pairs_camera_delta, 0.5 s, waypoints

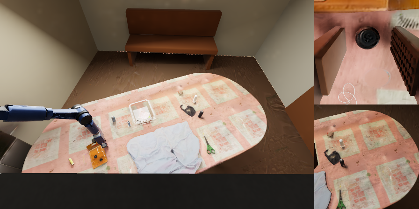R 510 -101 362, 0 -23 97, 100 -2 0, 75. L -360 272 944, 0 61 79, -49 -69 53, 37. Base. Camera 929, -1 -61 -79

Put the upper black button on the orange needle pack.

R: position x=+0 y=+0 z=+0 | L: position x=+1 y=+1 z=+2 rotation rx=-0.3 ry=+0.2 rz=-0.1 grip=-13 | base forward=+0 left=+0 turn_left=+0.0
